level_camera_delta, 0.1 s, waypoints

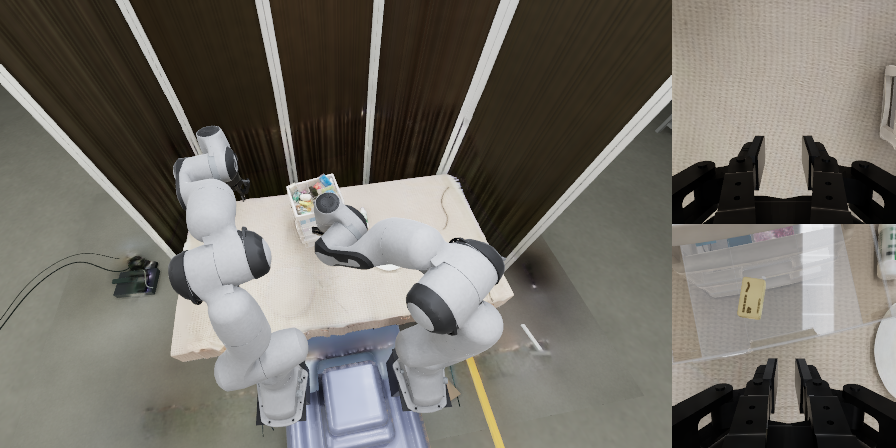R -49 1022 649, -2 96 29, 99 -1 13, 14. L -409 949 772, 0 100 0, 95 1 31, 27. Camera 1248, -2 83 56, 100 2 0

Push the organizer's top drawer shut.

R524517488505491502486 L499500500500500500499
